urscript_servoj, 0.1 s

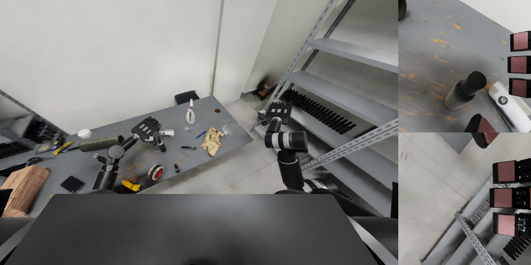R joints 130 -77 -110 -104 -39 73 18, 625 -487 322, 76 15 -63, 16 -99 -4, 40, tips -23 92 160, -33 131 159, -39 153 137, -35 171 109. L joints 68 79 95 84 116 31 79, 643 353 144, 16 -64 -75, -96 -27 3, 69, tips -25 -97 158, -16 -170 179, -22 -191 154, -21 -210 126. Torso joints 10. Base. Camera 113 -3 867, 61 -1 -79, 0 -100 1
servoj([2.2618, -1.3450, -1.9124, -1.8189, -0.6872, 1.2799, 0.3217]) # right
rq_move(169) # right
set_thumb([-0.023, 0.092, 0.160]) # right
set_index([-0.033, 0.131, 0.159]) # right
set_middle([-0.039, 0.153, 0.137]) # right
set_ring([-0.035, 0.171, 0.109]) # right
servoj([1.1787, 1.3802, 1.6593, 1.4597, 2.0236, 0.5443, 1.3837]) # left
rq_move(110) # left
set_thumb([-0.025, -0.097, 0.158]) # left
set_index([-0.016, -0.170, 0.179]) # left
set_middle([-0.022, -0.191, 0.154]) # left
set_ring([-0.021, -0.210, 0.126]) # left
set_torso([0.010])
set_base([0.000, 0.000, 0.0000])

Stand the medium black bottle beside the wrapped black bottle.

rq_move(171) # right
set_thumb([-0.023, 0.093, 0.160]) # right
set_index([-0.033, 0.130, 0.159]) # right
set_middle([-0.040, 0.153, 0.136]) # right
set_ring([-0.035, 0.170, 0.108]) # right
servoj([1.1810, 1.3528, 1.6738, 1.4373, 1.9563, 0.5212, 1.4295]) # left
rq_move(112) # left
set_index([-0.016, -0.169, 0.179]) # left
set_ring([-0.021, -0.209, 0.125]) # left
